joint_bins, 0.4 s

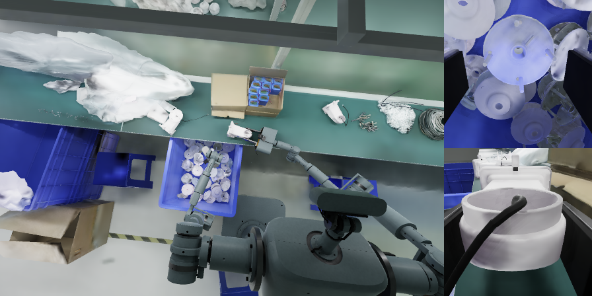R joints -15 93 32 -43 142 36 -125, 511 181 471, 24 96 -11, 97 -24 -1, 56. L joints -128 -88 106 -89 0 81 -147, 355 388 206, -1 0 -100, 76 65 0, 69. Camera 220 294 1560, 17 2 -99, 11 -99 0

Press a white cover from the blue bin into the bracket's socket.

130 131 124 132 133 125 125 47 128 128 128 128 128 128 128 196
